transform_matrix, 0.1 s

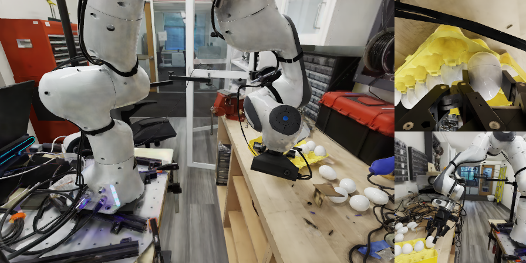R 534 135 62, 29 64 -71, -90 43 2, 43. Camera 220 -484 467, 3 90 -44, 100 -3 2
matrix: -0.320 -0.902 0.289 0.534 -0.637 0.430 0.640 0.135 -0.701 0.020 -0.712 0.062; gripper: 0.043

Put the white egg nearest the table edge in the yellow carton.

matrix: -0.316 -0.897 0.310 0.542 -0.637 0.443 0.631 0.136 -0.703 0.002 -0.711 0.046; gripper: 0.030
